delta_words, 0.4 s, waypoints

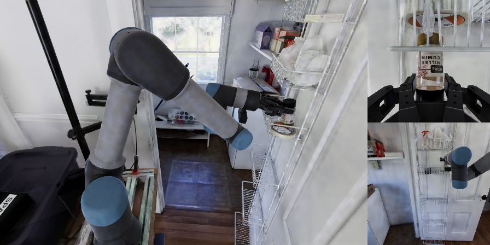R 378 301 585, 97 13 -21, 21 0 98, 42. Camera 650, 0 53 85, 100 0 0

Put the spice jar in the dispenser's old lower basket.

R left 87 up 41 away 24 tipnear 3 cw 2 tipright 13 close 40
